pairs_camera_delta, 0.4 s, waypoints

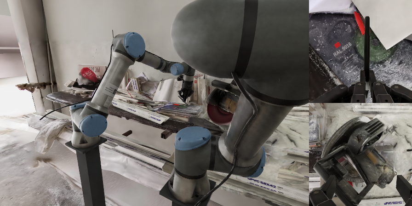R 388 -167 774, 27 71 65, 82 18 -54, 88. L 227 -21 1285, -7 85 52, 93 -13 34, 8. Camera 501, 0 -96 -29

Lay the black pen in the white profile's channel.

L: position x=+5 y=-2 z=+3 rotation rx=+0.6 ry=+1.1 rz=+1.0 grip=-8
